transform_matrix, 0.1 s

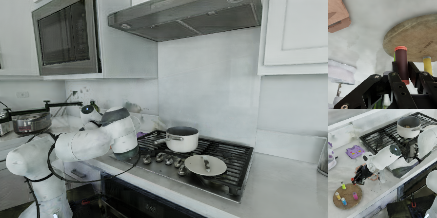R 466 -261 76, 71 -17 -68, 16 98 -8, 19. Camera -811 -56 465, 82 -54 -17, -55 -84 -1
matrix: -0.686 0.158 0.710 0.466 0.052 0.984 -0.169 -0.261 -0.726 -0.079 -0.684 0.076; gripper: 0.019

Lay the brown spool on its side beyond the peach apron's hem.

matrix: -0.777 0.128 0.616 0.455 -0.062 0.959 -0.278 -0.301 -0.626 -0.254 -0.737 0.082; gripper: 0.000
